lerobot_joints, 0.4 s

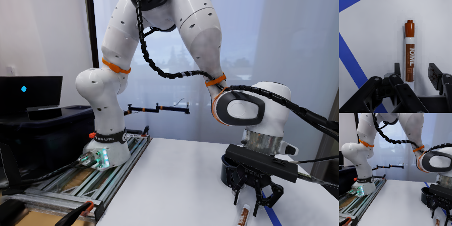R joints 6 26 -20 -127 -10 148 -63, 503 -161 51, -12 -21 -97, -86 51 0, 46. Camera 339 -498 414, -17 95 -28, 98 17 0
{"j1.pos": 6.2, "j2.pos": 26.3, "j3.pos": -19.6, "j4.pos": -127.5, "j5.pos": -9.6, "j6.pos": 148.2, "j7.pos": -63.1, "grip.pos": 52}

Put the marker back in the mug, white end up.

{"j1.pos": 5.0, "j2.pos": 32.3, "j3.pos": -18.3, "j4.pos": -125.3, "j5.pos": -8.2, "j6.pos": 151.7, "j7.pos": -63.3, "grip.pos": 51}
